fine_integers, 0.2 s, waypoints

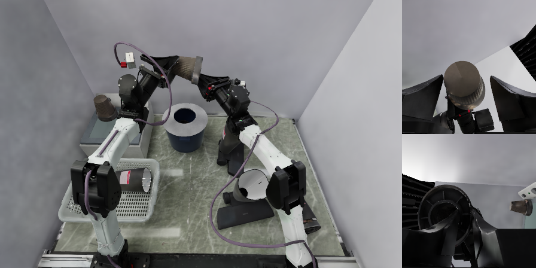R 575 64 417, 78 58 24, 12 24 -96, 23. L 565 156 474, 83 -43 37, -47 -17 87, 87. Camera -60 33 867, 63 2 -78, 6 -100 2
57490,6423,41686,-11784,6857,-6886,2339,56522,15644,47389,12133,4567,12765,8700

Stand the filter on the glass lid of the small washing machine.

57423,6527,41692,-11778,6778,-6838,0,56908,15446,46742,12311,4677,12574,4573
